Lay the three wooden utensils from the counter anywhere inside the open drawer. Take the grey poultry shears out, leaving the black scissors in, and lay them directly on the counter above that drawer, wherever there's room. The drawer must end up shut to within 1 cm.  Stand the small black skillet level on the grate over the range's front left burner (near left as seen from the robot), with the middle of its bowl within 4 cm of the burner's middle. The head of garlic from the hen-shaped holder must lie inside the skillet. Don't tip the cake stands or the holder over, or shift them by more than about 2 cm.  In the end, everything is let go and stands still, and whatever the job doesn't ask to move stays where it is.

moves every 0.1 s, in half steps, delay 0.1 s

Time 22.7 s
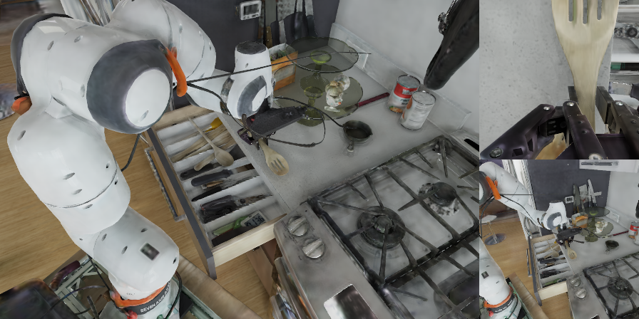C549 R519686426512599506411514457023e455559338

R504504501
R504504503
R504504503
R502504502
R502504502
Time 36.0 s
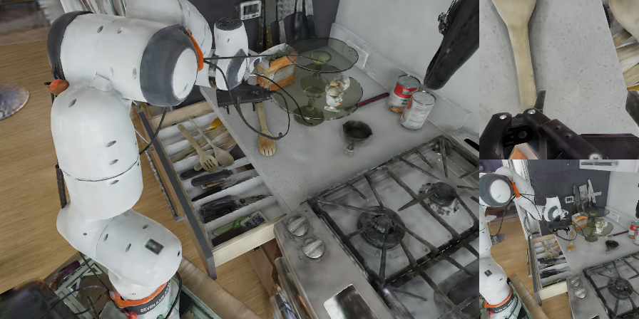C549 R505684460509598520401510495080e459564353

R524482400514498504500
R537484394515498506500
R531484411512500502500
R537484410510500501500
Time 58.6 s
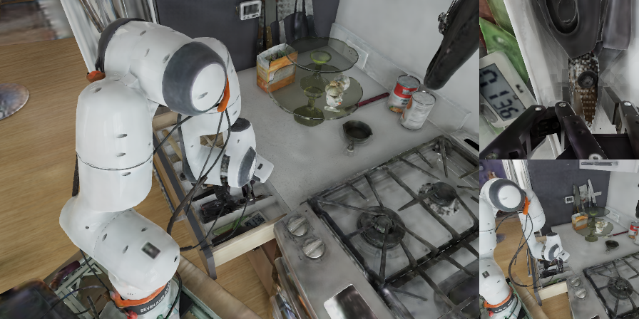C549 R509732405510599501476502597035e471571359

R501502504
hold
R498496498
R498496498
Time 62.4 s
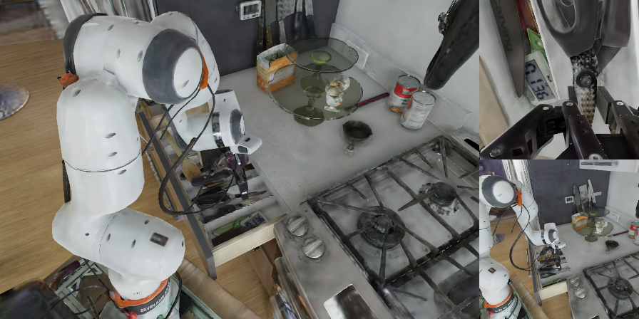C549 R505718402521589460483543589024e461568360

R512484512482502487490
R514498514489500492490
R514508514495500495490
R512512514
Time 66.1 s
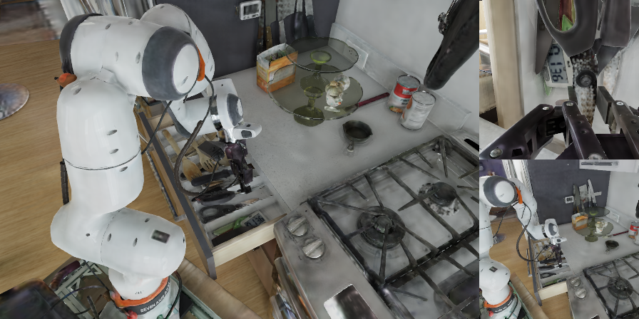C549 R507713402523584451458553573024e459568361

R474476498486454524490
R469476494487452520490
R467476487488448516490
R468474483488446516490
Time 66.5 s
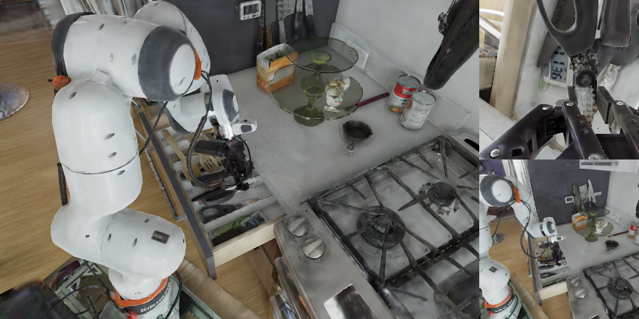C549 R504709402525584451434552555024e458566357

R474450484490448511490
R479424489495450507490
R494386497504456503490
R503358505512462498490
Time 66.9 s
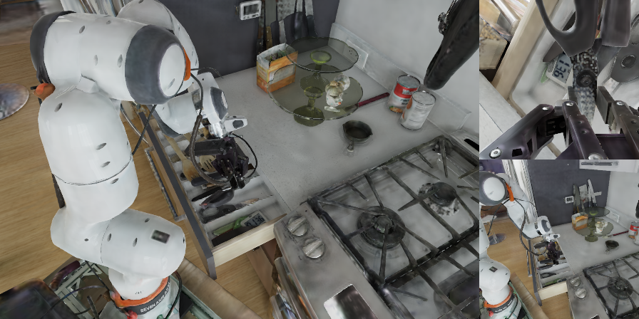C549 R501704401532583455422551537024e455563350

R528372518516464500490
R544398528518464503490
R554430532515466506490
R569466542513466508490
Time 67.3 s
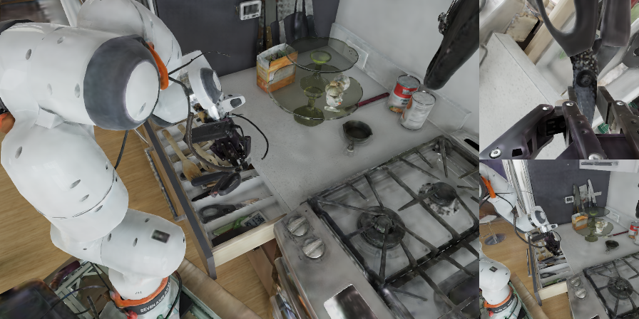C549 R505685404540586467417549527024e450558334

R577490553512466512490
R582504562512466512490
R587506569512466512490
R592506576512466512490
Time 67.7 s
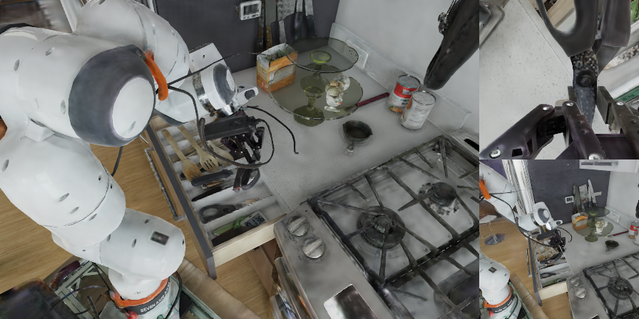C549 R515682410539590482411542515024e451558330

R595506582512466512490
R597510584512466514490
R595514584512466516490
R590516581512470514490
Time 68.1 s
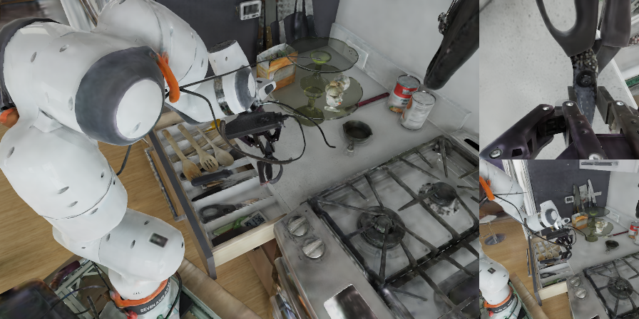C549 R527681418535594495406535502024e454559334

R570514564509478509490
R553528554512484518490
R540538546514486526490
R535536539513488524490
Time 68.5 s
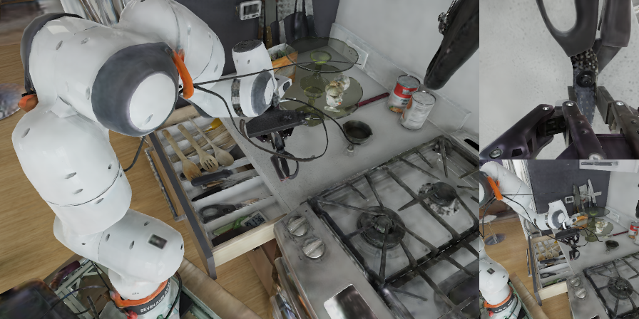C549 R532684424525597504403525495024e458560339

R536536531511492522490
R532536529511494522490
R526534528511496520490
R527532526510496518490
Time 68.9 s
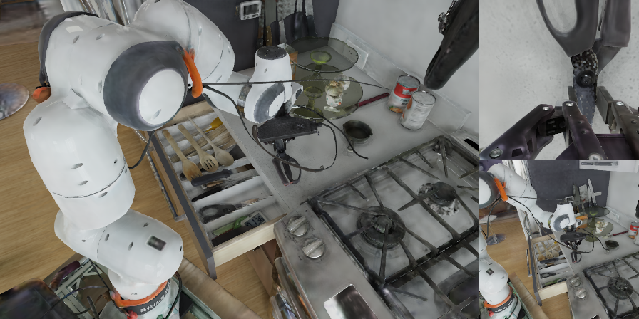C549 R534688425512599509401513494024e460561343

R525526524506498513490
R521524523506498513490
R519524525506498515490
R517526523508498517490
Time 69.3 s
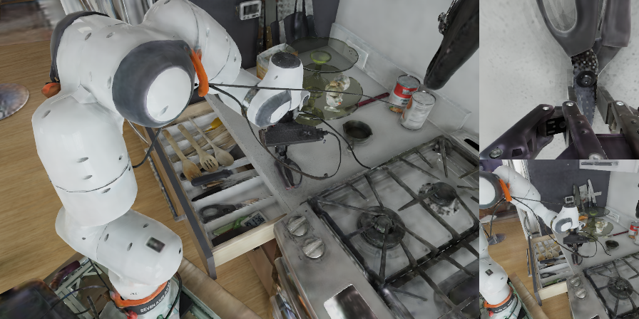C549 R534690425505599513400506493024e462562345

R519524523506498515490
R521520521505498509490
R519516521
R517512523502498502514
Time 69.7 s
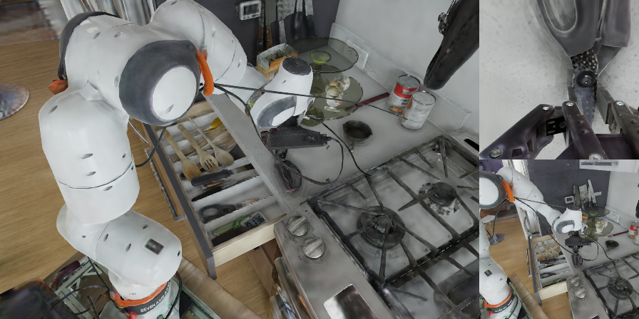C549 R535692425500599515400501493024e463563347

R515510522502498502514
R517508521502500502514
R518510519502500502507
R514514514
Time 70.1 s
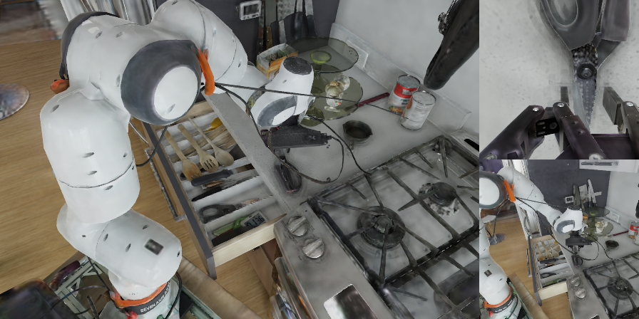C549 R535692427499599516400501492038e464563348

R511514510
R505512505
R502506502
hold
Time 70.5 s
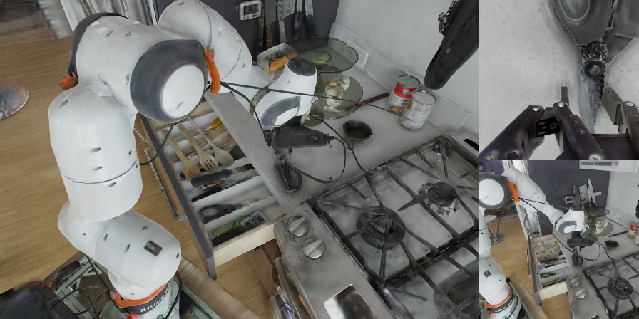C549 R537694428499599516400500492038e466565350

R498494500
R498494498
R498494498
R496494497
R496494497
R496494497
R496494497
R496496497
R497496495
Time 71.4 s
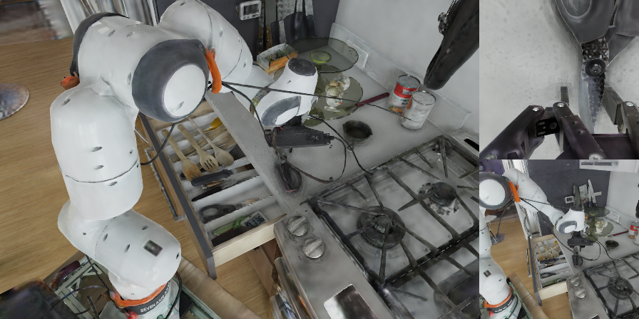C549 R537694428499599516400500492038e466565350

R497498495
R497500495
R497502495
R497504495
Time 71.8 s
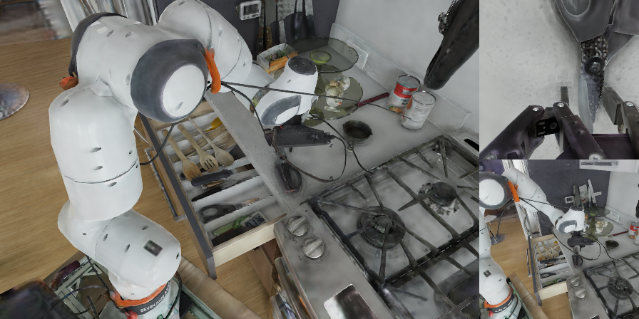C549 R537693428499599516400500492038e466565350

R497502495
hold
hold
hold
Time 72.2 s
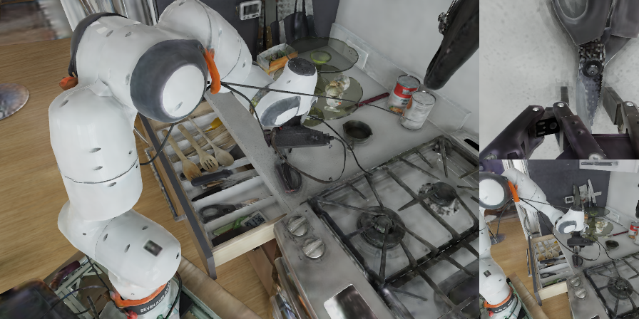C549 R536694428498599516400500492038e466564350

hold
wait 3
R496470497
R489440494
R459434492498506500500
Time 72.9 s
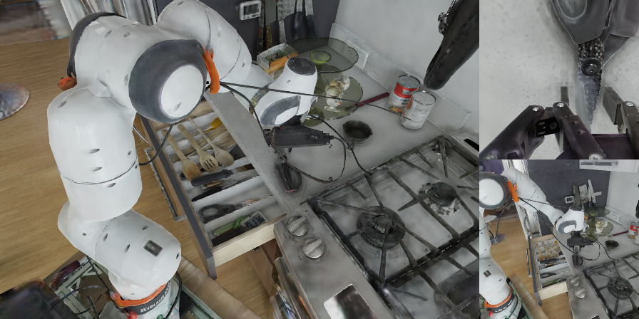C549 R536692428499599516400500492038e465564348

R433436489498510502500
R413452488496514501500
R399474488496516501500
R393492489496516501500
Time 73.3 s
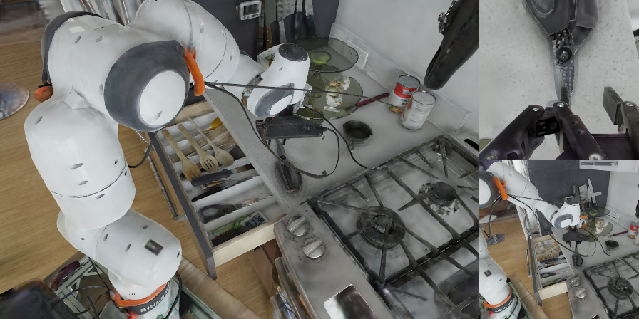C549 R527683427499599516400499496038e459560340

R393504489496518499500
R424506491498514498500
R428506492498516498500
R428506494498518498500
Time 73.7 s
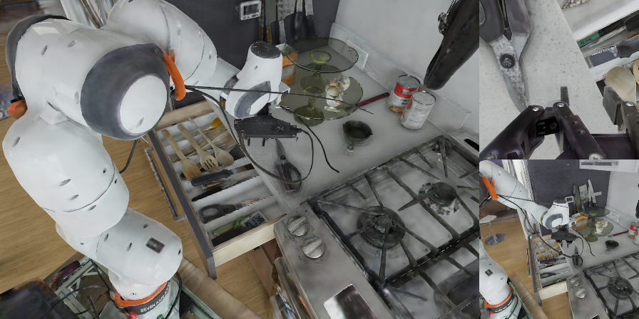C549 R512684426498599513400498503038e454559334

R418506496498518498500
R433504501501514496500
R429504500501516496462
R426506498501518496462
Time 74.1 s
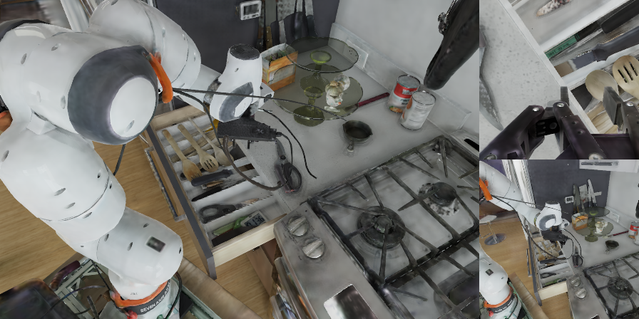C549 R502685425499599512400498509036e451558331

R416508496501520496465
R436506499501516496475
R431506500501516496485
R427506500500518498494
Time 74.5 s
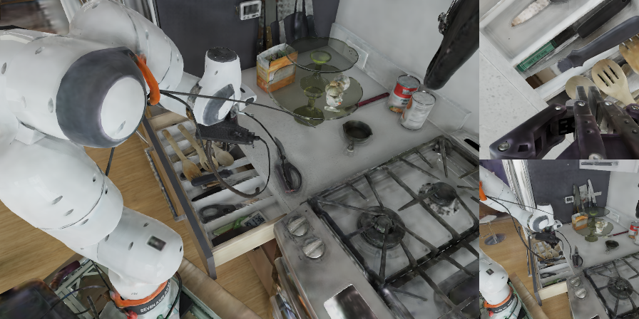C549 R490687424500599511402498517000e447557328

R415510500500520498500
R435506501500516498500
R431508500500518498500
R427508502500520498500
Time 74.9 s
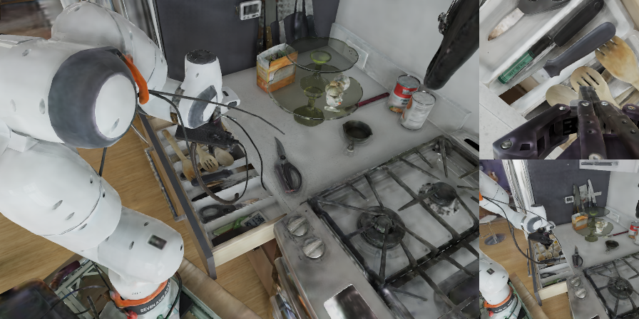C549 R478689423500600509403498525000e444557326

R415510502500522498500
R433506503503516496500
R429506502503516496500
R425508502502518498500
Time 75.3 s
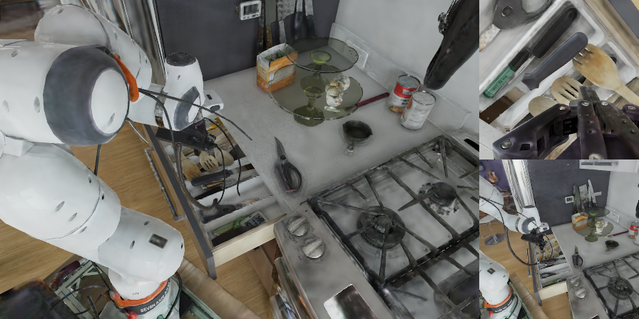C549 R467691422501600508406499533000e442557324

R413510502500522498500
R431506504502516498500
R427508504502518500500
R421508503502520500500
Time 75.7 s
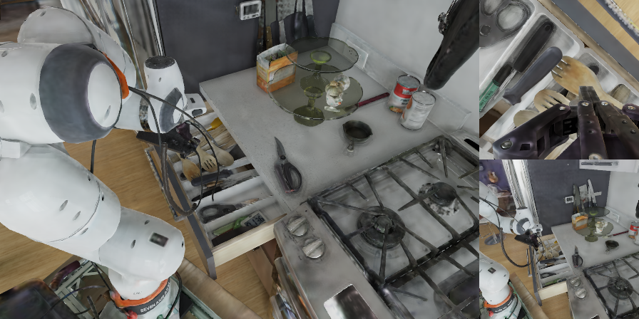C549 R457693421503600507408500539000e440557324

R409510503502522500500
R424508505502516502500
R421508505502518502500
R417510504502520502500
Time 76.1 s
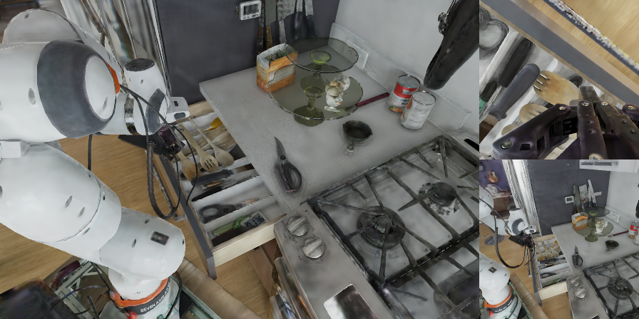C549 R446694420504600506412501547000e438558323

R402514504502522502500
R418512507501518504500
R418526507499516504500
R418540507499518506500
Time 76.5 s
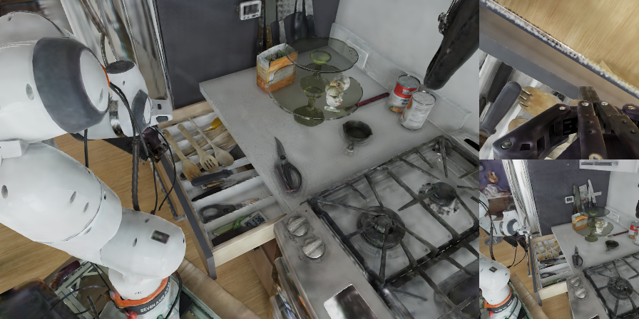C549 R435695419505600506416502554000e436558324

R408554507499520506500
R426546510499514506500
R442560512497510506500
R457568516499508504500
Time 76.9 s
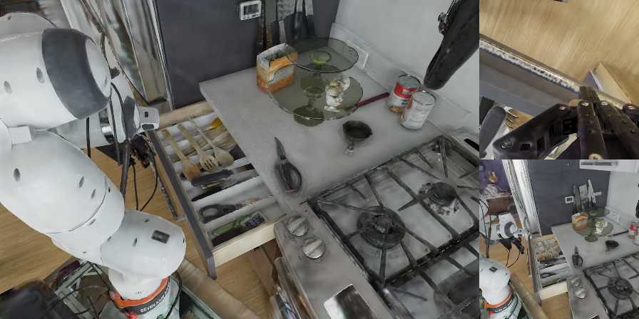C549 R426702417505600505420501559000e436558330

R463574517499508504500
R466574515497508506500
R467558516497506508500
R471548520499504508500
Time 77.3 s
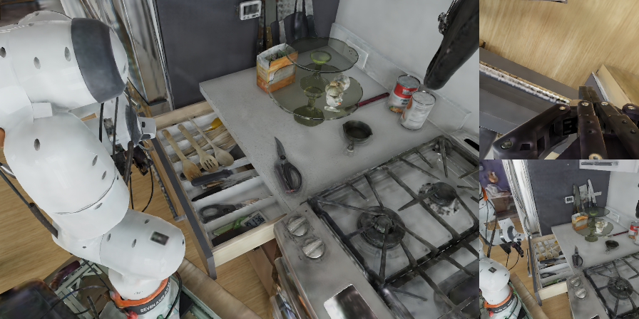C549 R424711416506600504421502561000e439559339

R474540525499504506500
R476534525501504506500
R481532524501504506500
R483530524501504506500
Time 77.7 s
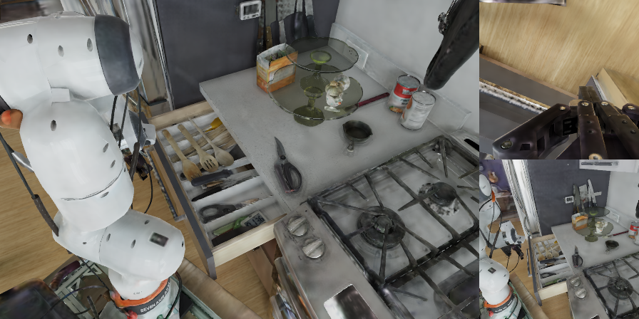C549 R422715416505600504421502561000e442561346

R485530522499504506500
R485530522499504506500
R483528522499504504500
R483522522501504504500
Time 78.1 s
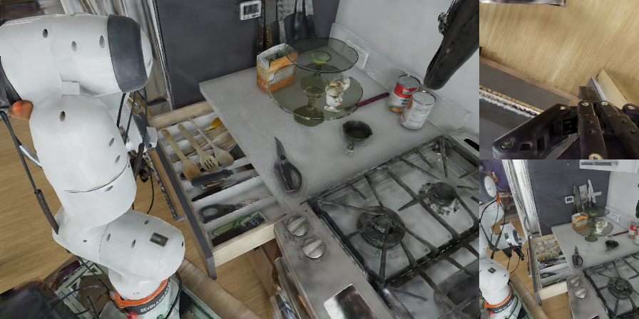C549 R423718416505600504421502561000e443562350

R481516522501504504500
R481512522501504504500
R481508522
R481508520
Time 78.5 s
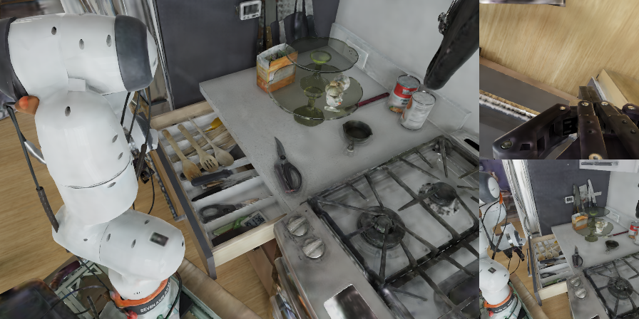C549 R423719417505600504421502561000e445563352

R481508520
R484508516
R490508511
R495506505
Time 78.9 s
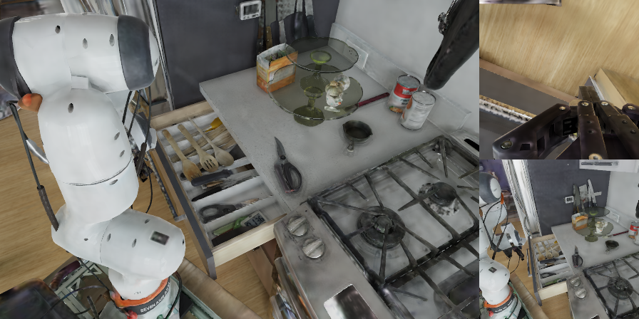C549 R421720419504600505422500562000e445563354

hold
hold
hold
R502496498
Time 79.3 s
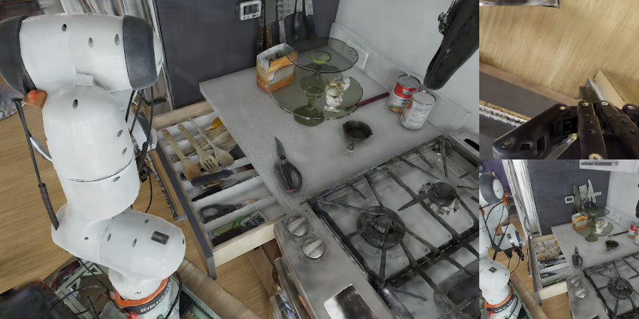C549 R420721419503600504422500563000e445564355

R502496498
R502496498
R502496498
R502496498
R502496498
R502496498
R502496498
R502496498
R502496498
R502496498
R501498496
R501500496
R501500494
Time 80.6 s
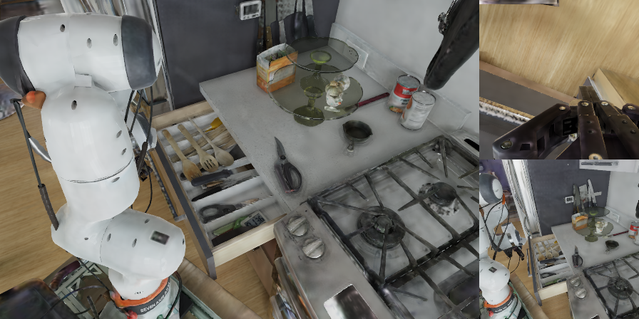C549 R421720420503600505422500562000e445564355

R501500496
hold
hold
hold
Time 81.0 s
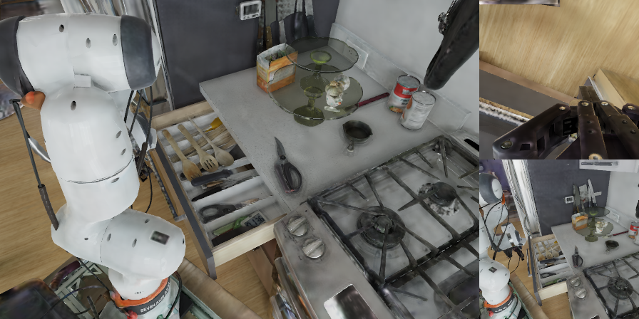C549 R421720419504600505422500562000e445564355

hold
R524500514500502498500
R553500528503506496500
R577500541505510495500
R594502552505510495500
R582502550505510495500
R589504555505510495500
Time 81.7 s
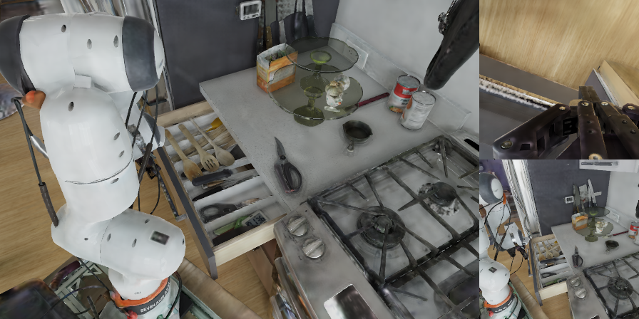C549 R430720423506600507424500565000e447564355

R601506561507512493500
R593508558505510495500
R597510560505512495500
R596512562505512495500
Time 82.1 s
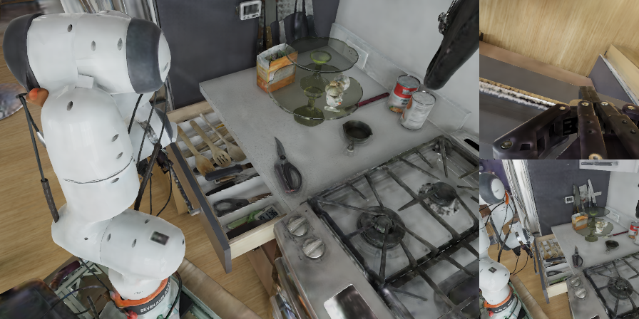C549 R440719427510599509427501568000e449564355

R585514556505510497500
R589514559505510495500
R595516560505510495500
R587516557505510495500
